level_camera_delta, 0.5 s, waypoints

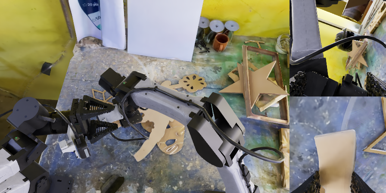R -70 770 326, -16 99 4, -44 -11 89, 36. L -85 556 238, 100 -3 8, 5 95 -32, 70. Camera 834, 0 88 48, 100 0 0

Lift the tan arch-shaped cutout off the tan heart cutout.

R498428516513505537464 L483497505495492497499
